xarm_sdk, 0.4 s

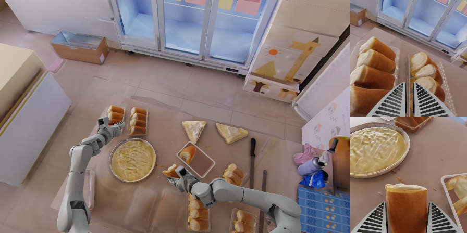R 395 41 69, 47 40 -79, 64 -77 -1, 74. L 696 373 102, 72 -20 -67, 3 -95 32, 12. Camera 72 35 1294, 49 1 -87, 1 -100 0
right.set_servo_cartesian([394.8, 41.1, 68.6, -179.4, -38.2, 39.4])
right.set_gripper_position(523)
left.set_servo_cartesian([696.0, 372.8, 101.7, 154.6, -42.2, 19.8])
left.set_gripper_position(88)

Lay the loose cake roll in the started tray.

right.set_servo_cartesian([396.1, 39.0, 70.8, -179.7, -38.2, 39.7])
right.set_gripper_position(515)
left.set_servo_cartesian([696.1, 372.8, 101.7, 154.6, -42.2, 19.8])
left.set_gripper_position(99)
